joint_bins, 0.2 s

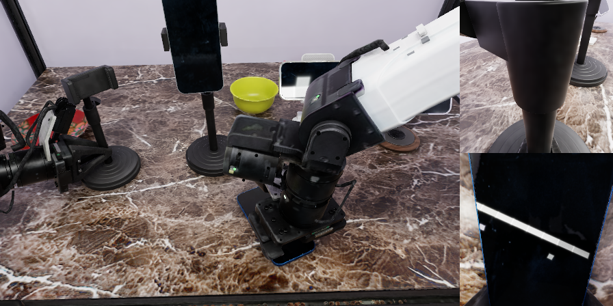R joints 77 113 71 -44 6 50, 116 -58 14, 10 4 -99, 38 -92 0, 72. L joints 0 115 12 81 52 18, 296 261 49, 56 -79 -23, -82 -58 0, 16. Camera -157 32 435, 75 -1 -66, -2 -100 -1

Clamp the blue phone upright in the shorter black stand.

128 126 131 124 128 128 151 128 129 128 130 128 127 0
